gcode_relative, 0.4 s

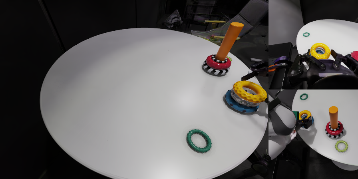R 382 66 67, 21 84 -50, 97 -24 0, 88. Camera 282 515 359, 63 -28 -72, -42 -91 -1

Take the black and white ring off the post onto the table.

G91 G1 X-6.6 Y-21.0 Z11.2
